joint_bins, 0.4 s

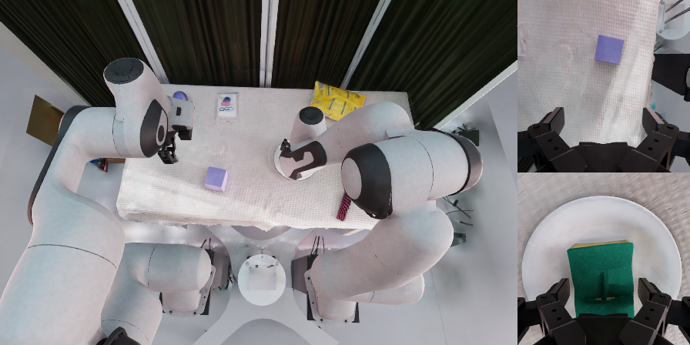R joints -2 17 16 -146 -15 162 8, 427 -125 23, -1 0 -100, -44 -90 0, 74. L joints 1 -42 1 -153 0 112 45, 332 257 317, 2 -2 -100, -100 -3 -2, 85. Camera -1 10 1060, 33 1 -94, 5 -100 1

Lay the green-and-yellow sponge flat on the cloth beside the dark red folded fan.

127 128 129 128 129 128 127 255 128 128 128 128 128 128 128 255
